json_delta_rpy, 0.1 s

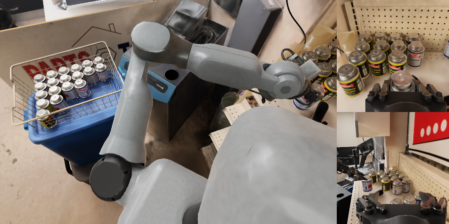R 293 -581 290, 85 45 -27, 48 -88 1, 89. L 565 -209 126, 63 -54 -55, -65 -76 0, 44. Camera -32 55 714, 42 22 -88, 46 -89 0

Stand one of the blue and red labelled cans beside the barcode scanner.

{"left": {"position": {"x": 4.2, "y": -5.0, "z": -4.3}, "grip": 0.00}}
